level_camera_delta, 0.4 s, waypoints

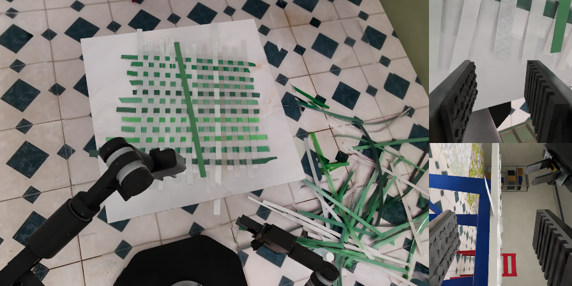R 215 970 111, -88 -1 47, 1 -100 0, 44. L -7 888 221, 35 93 8, 92 -36 19, 30. Camera 969, 13 93 33, 99 -14 0

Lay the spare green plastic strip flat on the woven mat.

R498501499500501499499 L411481481500500500499
